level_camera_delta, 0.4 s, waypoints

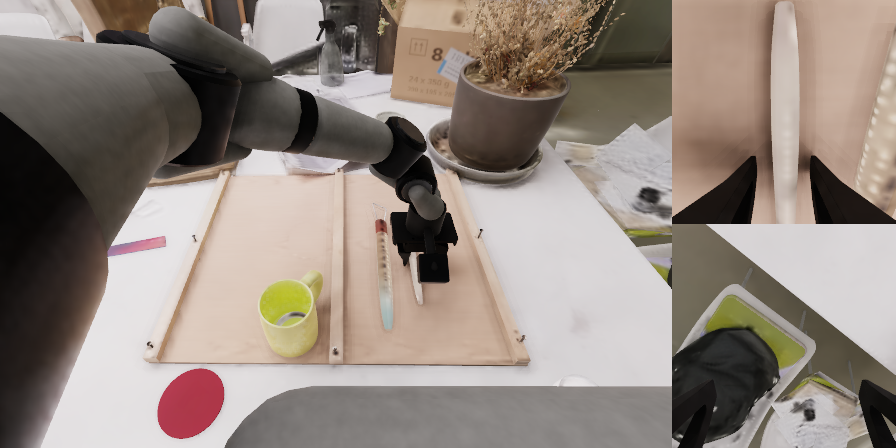R 579 194 312, -1 100 0, -63 -1 77, 89. L 139 485 376, 1 100 0, -100 1 2, 33. Base. Camera 503, -1 72 69, 100 1 0

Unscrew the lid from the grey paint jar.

R475509504496505504500 L481454491499498501549 B500500500
